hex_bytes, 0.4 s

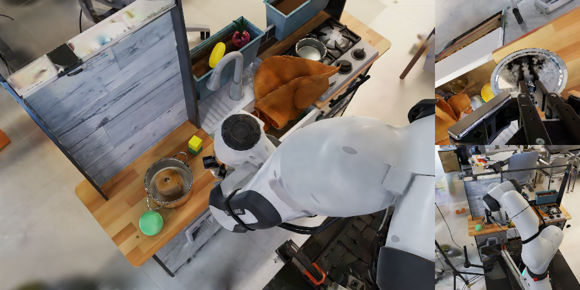R 24 863 383, -5 96 26, -97 2 -24, 16. Camera 944, 0 89 45, 100 0 0

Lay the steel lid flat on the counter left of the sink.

85880891A806801806FFF
